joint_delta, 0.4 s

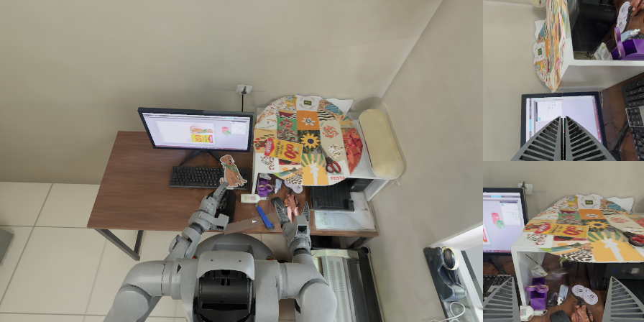R joints -143 4 8 -165 4 -23 8, 354 -254 312, 93 1 -37, 1 -100 0, 119. L joints 110 29 20 -145 84 11 -20, 440 30 311, 89 -40 -21, -19 9 -98, 2. Camera -124 -26 1400, 54 -1 -84, 1 -100 2

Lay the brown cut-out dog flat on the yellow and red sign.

L268413603568498446342498
